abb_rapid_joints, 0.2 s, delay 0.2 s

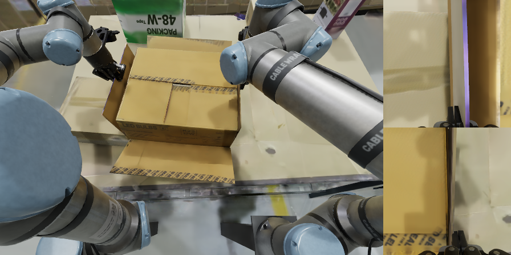R joints -62 -94 -104 -72 90 33, 503 -185 354, 0 0 -100, -9 -100 0, 4. L joints -73 -100 -104 -71 79 22, 541 275 311, -2 -21 -98, -8 -97 21, 4. Camera 64 -4 900, 44 0 -90, 1 -100 1
T_ROB_R: MoveAbsJ [-61.8,-93.5,-104.3,-72.3,90.0,32.9], vmax, fine, tool0;
T_ROB_R: g_MoveTo 3.9;
T_ROB_L: MoveAbsJ [-73.3,-99.5,-103.9,-71.1,78.9,21.9], vmax, fine, tool0;
T_ROB_L: g_MoveTo 4.5;

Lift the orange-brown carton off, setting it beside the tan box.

T_ROB_R: MoveAbsJ [-65.2,-91.9,-105.9,-72.1,90.0,29.4], vmax, fine, tool0;
T_ROB_R: g_MoveTo 0.0;
T_ROB_L: MoveAbsJ [-76.9,-99.0,-104.6,-70.1,78.5,18.2], vmax, fine, tool0;
T_ROB_L: g_MoveTo 0.0;
